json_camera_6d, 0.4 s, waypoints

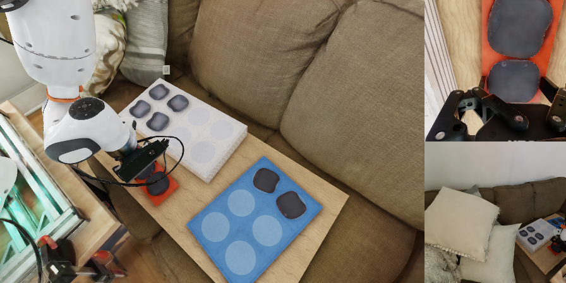R -240 97 765, 11 50 86, -70 65 -30, 84. Camera 880, -11 -50 -86
{"arm": {"position": [-0.240, 0.097, 0.765], "rotation": [0.708, 0.568, -0.420, -0.699, 0.652, -0.295], "gripper": 0.084}}

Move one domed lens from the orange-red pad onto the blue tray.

{"arm": {"position": [-0.241, 0.092, 0.759], "rotation": [0.703, 0.570, -0.425, -0.703, 0.647, -0.294], "gripper": 0.036}}
